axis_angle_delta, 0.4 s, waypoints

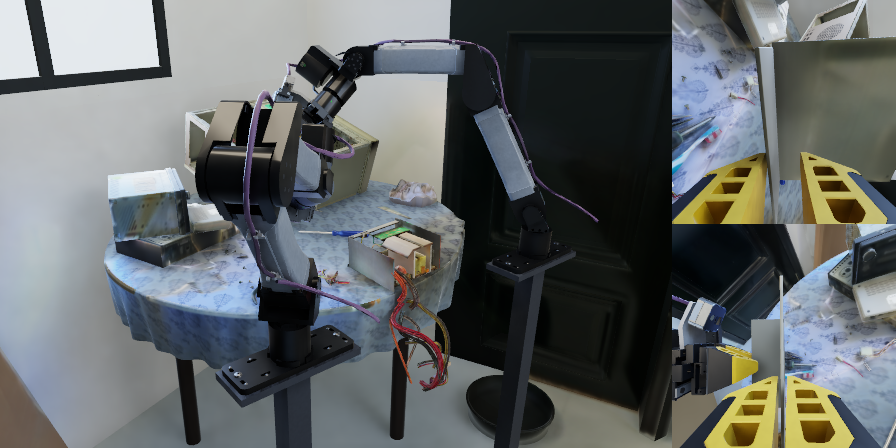R 335 82 250, -3 78 -63, 88 -27 -38, 2. L 260 143 165, 89 -24 -40, 27 -43 86, 20. Camera -597 677 490, 75 -57 -35, -61 -80 0

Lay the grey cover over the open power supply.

right position: -0.2 -0.1 0.2; rotation: 0.87 0.27 0.42 1.1; gripper: 0.0
left position: -2.8 1.3 0.9; rotation: 0.46 0.83 -0.32 1.2; gripper: 2.0
